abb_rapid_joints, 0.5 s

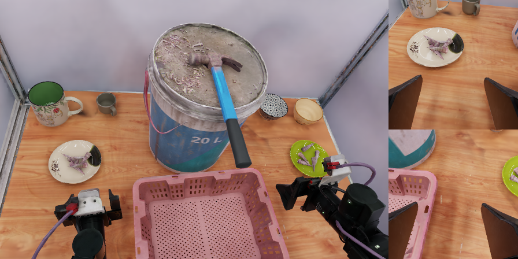R joints 15 50 31 -2 2 4, 306 -227 180, 91 20 -37, 19 -98 -6, 88. L joints -8 82 3 75 -16 -2, 325 304 99, 99 14 -9, 14 -99 2, 88. Camera 6 193 867, 56 -19 -81, -10 -98 16
T_ROB_R: MoveAbsJ [15.1,49.8,31.1,-2.3,2.4,4.4], vmax, fine, tool0;
T_ROB_R: g_MoveTo 88.2;
T_ROB_L: MoveAbsJ [-7.8,81.9,2.8,74.7,-15.9,-2.4], vmax, fine, tool0;
T_ROB_L: g_MoveTo 88.2;

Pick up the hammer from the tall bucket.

T_ROB_R: MoveAbsJ [16.8,46.0,34.3,-1.4,0.5,28.6], vmax, fine, tool0;
T_ROB_R: g_MoveTo 85.7;
T_ROB_L: MoveAbsJ [-3.8,66.4,17.5,25.4,-20.8,-19.6], vmax, fine, tool0;
T_ROB_L: g_MoveTo 27.3;
